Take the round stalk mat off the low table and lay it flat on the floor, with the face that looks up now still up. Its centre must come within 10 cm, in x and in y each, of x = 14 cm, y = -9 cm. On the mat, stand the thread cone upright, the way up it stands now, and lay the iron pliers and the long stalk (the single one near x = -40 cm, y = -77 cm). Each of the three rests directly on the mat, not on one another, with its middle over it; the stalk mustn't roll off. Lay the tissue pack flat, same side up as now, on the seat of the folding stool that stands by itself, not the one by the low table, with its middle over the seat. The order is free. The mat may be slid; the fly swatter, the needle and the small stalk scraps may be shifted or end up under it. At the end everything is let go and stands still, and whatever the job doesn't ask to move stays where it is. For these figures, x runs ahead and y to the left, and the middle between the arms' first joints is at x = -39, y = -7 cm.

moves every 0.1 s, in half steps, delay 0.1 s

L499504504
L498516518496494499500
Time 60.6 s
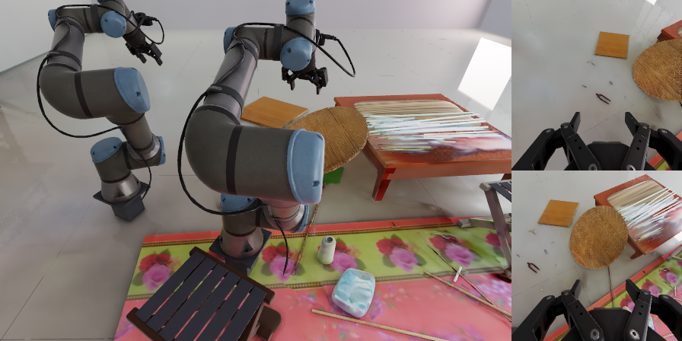C537 R543592489522588543589500455087 L388590568523587543590498455087

L494536540491488495500
L495558562484482492500
L497580577480478491500
L503604588477474492500
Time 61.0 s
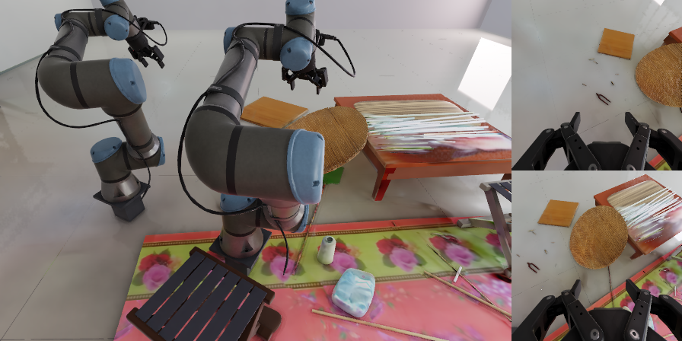C537 R543592489522588543589500455087 L387599577523590538593491465087

L510626592475470491500
L519648593473466493500
L527668588470464494500
L536686578471462498500
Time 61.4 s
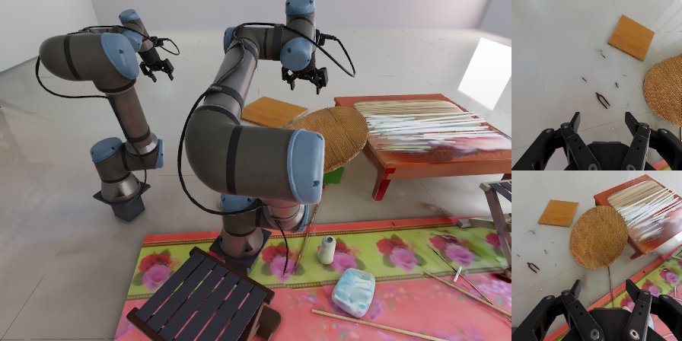C537 R543592489522588543589500455087 L390625594520594527598483488087

L545700564470460500500
L552708546472458503500
L554710527473458503500
L554708508477460507500
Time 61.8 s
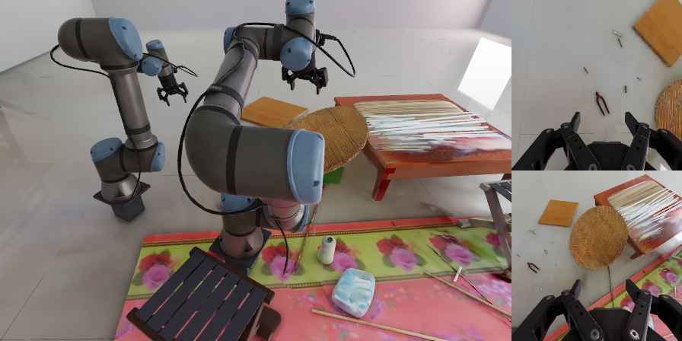C537 R543592489522588543589500455087 L397658604514598516598483513087

L552700490480464510500
L548686477482466511500
L543666466485470512500
L534644463488474511500
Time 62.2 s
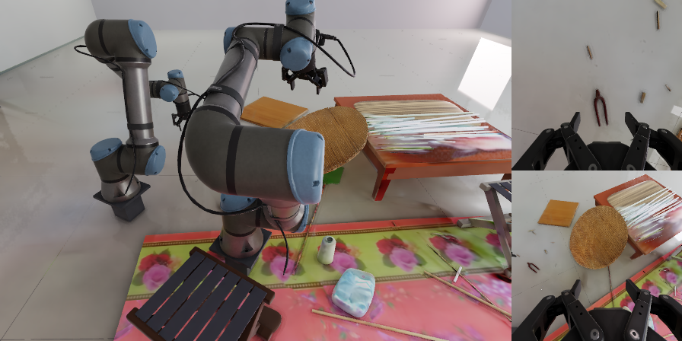C537 R543592489522588543589500455087 L407693602506600506593492537087

L528618463490480509500
L519588469494484506500
L512552479496490505500
L503522491
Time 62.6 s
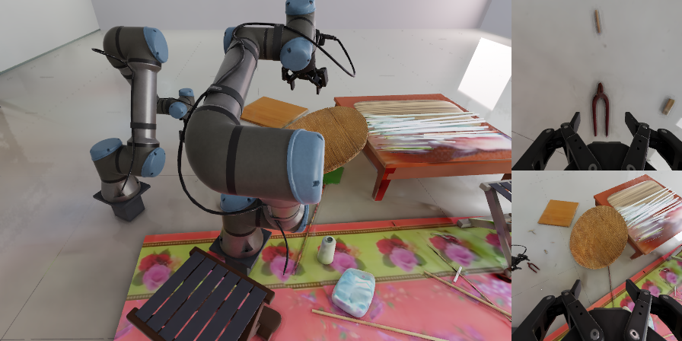C537 R543592489522588543589500455087 L411715595500600500587500549087

L501506498
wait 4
R502502505
R505510521501502504500
R513524547503504510500
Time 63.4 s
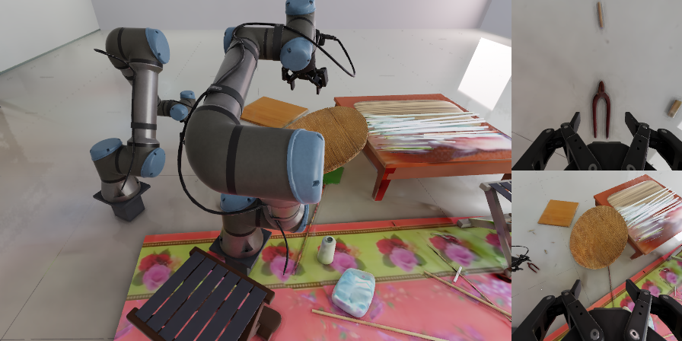C537 R543592490521588543589500455087 L412715595500600500587500550087

R523540569505506517500
R536556586508508520500
R549570597509510522500
R566586603510510525500
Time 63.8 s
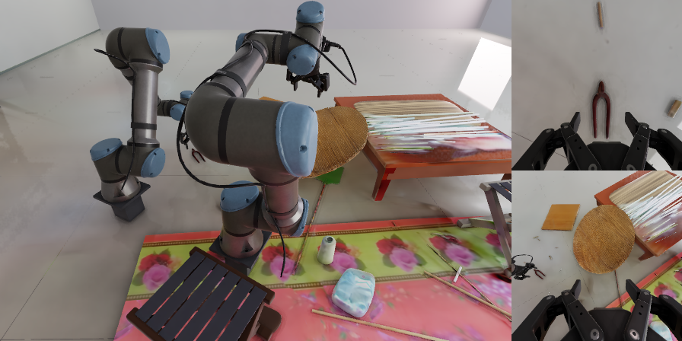C537 R548599503514588545587511452087 L412715595500600500587500550087

R582602600514510528500
R598616591517512529500
R609628576520512528500
R620638556520512528500
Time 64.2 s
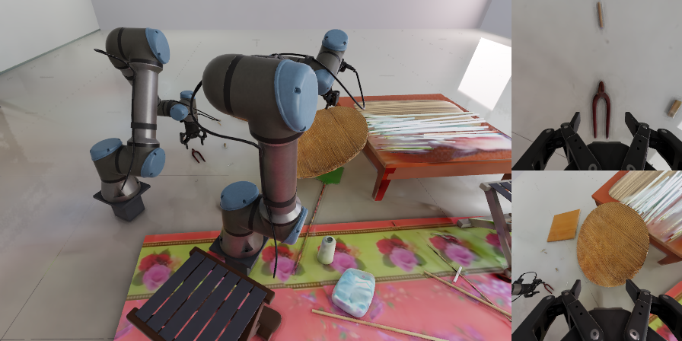C537 R566621523501584554578533447087 L412715595500600500587500550087

R624644532522512527500
R622646508525514526500
R612642488526512522500
R600638469525510519500
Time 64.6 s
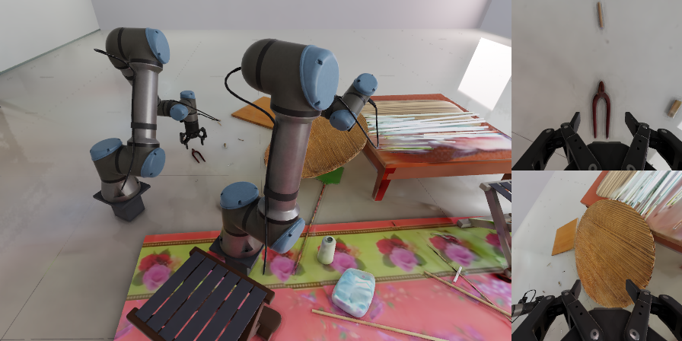C537 R586644527494575565569551448087 L412715595500600500587500550087

R586626454524510517500
R570614444522510516500
R553598444519508513500
R539580448516506510500
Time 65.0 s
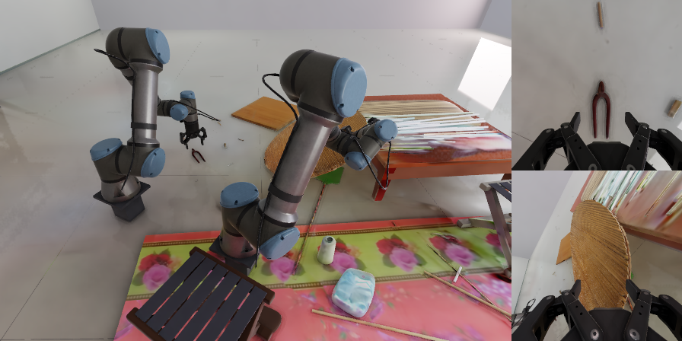C537 R602668517491562578558567454087 L412715595500600500587500550087

R525558458513504506500
R514536473508504503500
R504516489
R501506496
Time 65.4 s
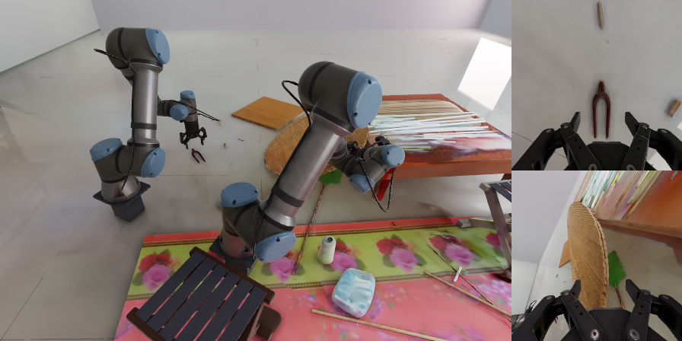C537 R606676512491558581556571456087 L412715595500600500587500550087

hold
hold
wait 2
R499506510500498500480 L501512498500500500480
R497512520500498500480 L503524497500502500480
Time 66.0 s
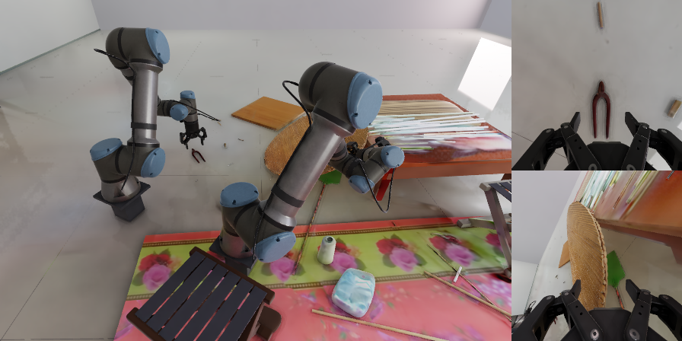C537 R606677512491558581556571456086 L412716595500600500587500550087

R496516530500498500482 L504532495500502500481
R498512525 L502526494
R498512525 L499526496
R497512527 L501530496
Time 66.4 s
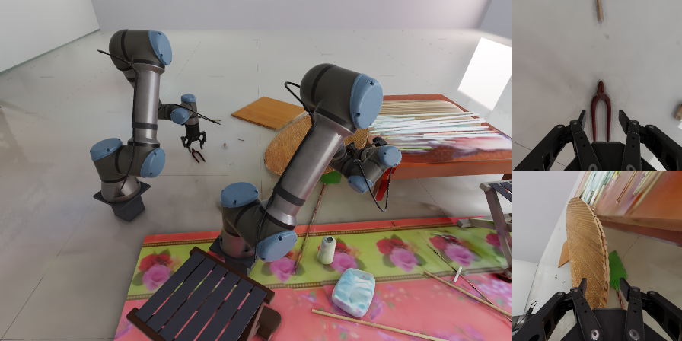C537 R605679516490558581556571456067 L412721595500600500587500549067

R498514531 L501534496498502499500
R498510525 L501528496
R498512523 L501514498
R498516525
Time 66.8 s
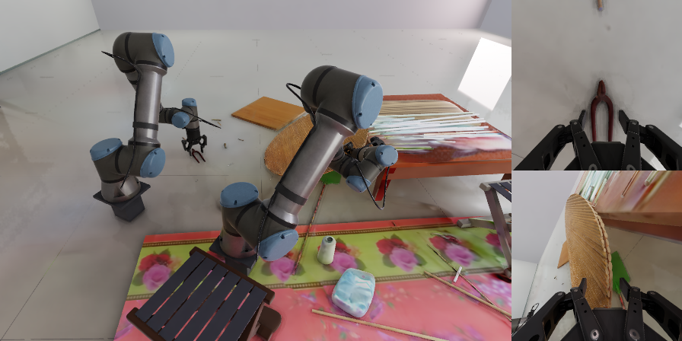C537 R605681521490558581556571456067 L412726594500600499588501548067

R498518529
R498514523
R498508512500498500460 L500500500500500500460
R499502504500498500460 L497500501500500500460
